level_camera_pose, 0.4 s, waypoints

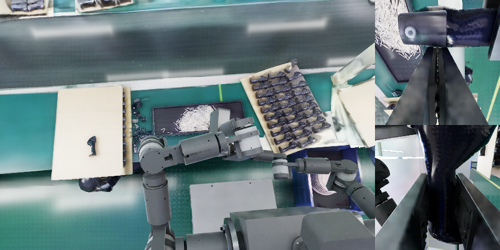R 95 946 162, -98 -19 6, -19 98 0, 17. L 83 925 209, -25 97 8, -9 6 -99, 0. Camera 1139, 0 96 27, 100 0 0
R524737290402481506481598500017 L521731302475597508491506401000

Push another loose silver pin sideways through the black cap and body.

R524736290402481506481598499000 L521731302476597508491506401000
